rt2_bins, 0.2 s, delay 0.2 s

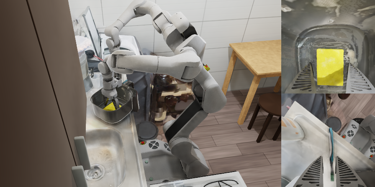R 323 -371 46, 0 -2 -100, -57 82 -1, 41. L 392 -110 29, 0 0 -100, -61 79 1, 110. Base. Head 0 41. Camera 440 1064 1102, -16 -76 -63, -98 20 0

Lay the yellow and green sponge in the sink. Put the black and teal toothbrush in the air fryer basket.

0 129 128 128 128 128 128 166 128 128 128 128 128 128 21 128 128 128 128 128
